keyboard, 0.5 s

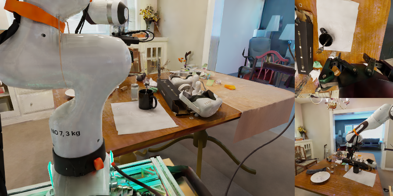R -147 204 932, -4 100 -3, -94 -5 -35, 87. Camera 416, 0 35 94, 100 -1 0

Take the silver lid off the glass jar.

> d33 f16 w32 i1 q1 l1
